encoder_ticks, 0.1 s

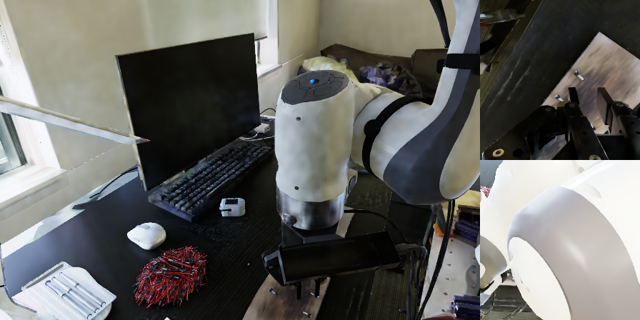R joints 46 8 -7 -157 -18 162 108, 296 232 70, 3 -11 -99, 77 64 -5, 25. Camera 158 611 497, 50 -75 -44, -84 -54 -5
2568,2144,1968,263,1842,3892,3273,25

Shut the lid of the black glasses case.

2535,2107,1989,242,1855,3896,3100,25
